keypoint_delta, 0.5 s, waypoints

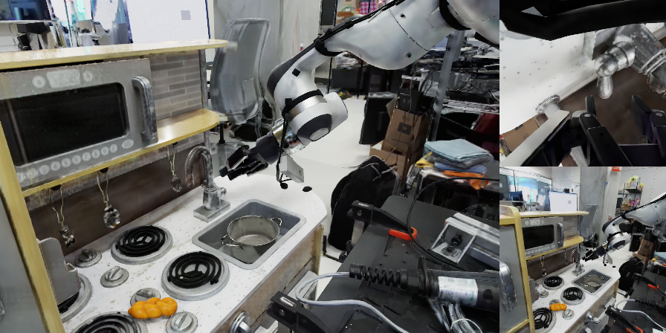R -59 387 831, -82 58 6, -45 -56 -69, 41. Camera 471, 0 40 92, 100 0 0

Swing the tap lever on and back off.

R441533510500500503498496494
